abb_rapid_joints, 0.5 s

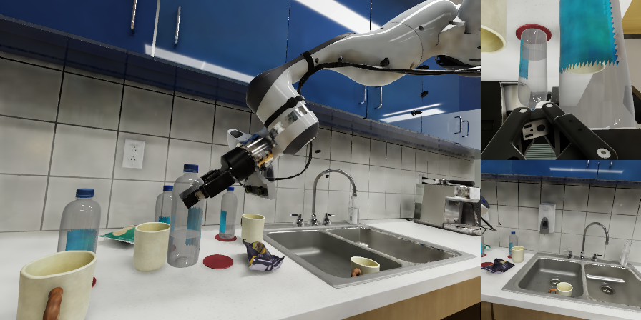R joints -57 28 89 -136 50 155 -109, 458 375 204, 1 80 -60, -100 2 1, 67. Camera 32 441 271, 91 -40 6, -40 -91 8
MoveAbsJ [-57.3,27.6,89.0,-136.1,50.5,155.4,-108.9], vmax, fine, tool0;
g_MoveTo 67.2;

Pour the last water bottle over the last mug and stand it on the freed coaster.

MoveAbsJ [-102.2,25.4,113.7,-142.2,31.0,139.6,-100.2], vmax, fine, tool0;
g_MoveTo 27.5;
